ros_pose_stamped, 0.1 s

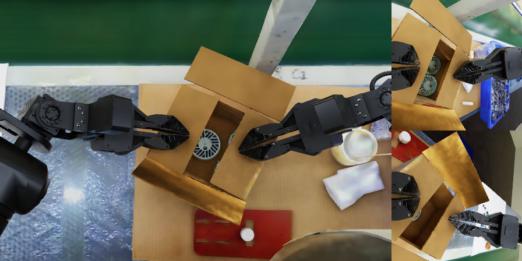R 216 128 153, -23 79 -56, 96 28 1, 0. L 241 238 155, -2 -79 -62, -100 3 0, 0. Camera 147 203 891, 14 2 -99, 1 -100 -2
right_pose: {position: {x: 0.2162, y: 0.1276, z: 0.1533}, orientation: {x: -0.529, y: -0.708, z: -0.282, w: 0.373}}
right_gripper: {position: 0.0000}
left_pose: {position: {x: 0.2410, y: 0.2376, z: 0.1553}, orientation: {x: 0.627, y: -0.644, z: 0.307, w: 0.312}}
left_gripper: {position: 0.0000}

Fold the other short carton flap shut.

right_pose: {position: {x: 0.2177, y: 0.1292, z: 0.1437}, orientation: {x: -0.530, y: -0.708, z: -0.283, w: 0.372}}
left_pose: {position: {x: 0.2381, y: 0.2338, z: 0.1463}, orientation: {x: 0.626, y: -0.645, z: 0.305, w: 0.314}}
